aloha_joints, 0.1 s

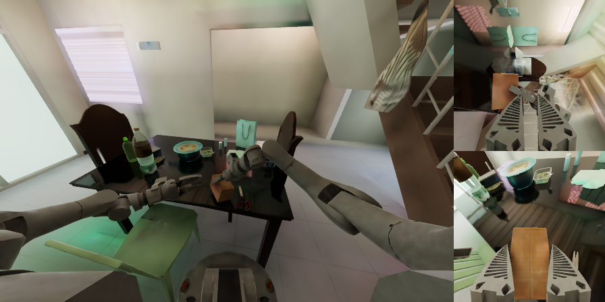R joints -28 -25 -42 -91 93 -64 -42, 466 43 99, 42 43 -80, 44 -87 -23, 107. L joints 39 66 63 -72 -128 44 -50, 398 158 173, 50 -87 0, 0 0 100, 36. Base. Camera -120 21 631, 88 -1 -48, 0 -100 2
[0.679, 1.157, 1.108, -1.257, -2.232, 0.766, -0.874, 0.30, -0.484, -0.432, -0.733, -1.591, 1.630, -1.122, -0.725, 0.89, 0.000, 0.000, 0.000]

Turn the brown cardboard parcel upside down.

[0.679, 1.157, 1.108, -1.257, -2.232, 0.766, -0.874, 0.30, -0.434, -0.407, -0.820, -1.574, 1.642, -1.127, -0.784, 0.80, 0.000, 0.000, -0.001]
